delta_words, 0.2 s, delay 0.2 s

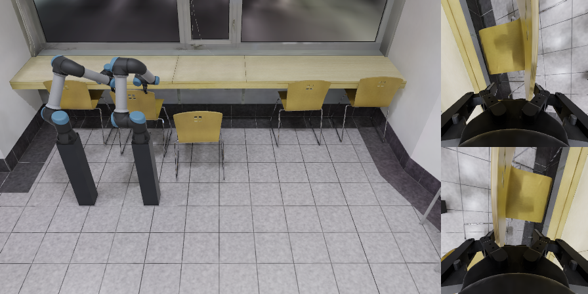R -691 1735 2918, 1 95 31, -11 -30 95, 85. L -968 1731 2930, 2 94 34, -19 33 -92, 85. Camera 1819, 0 64 77, 100 0 0

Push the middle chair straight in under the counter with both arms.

R right 3 down 1 away 32 tipaway 0 close 1 L right 2 down 1 away 32 tipaway 0 close 1
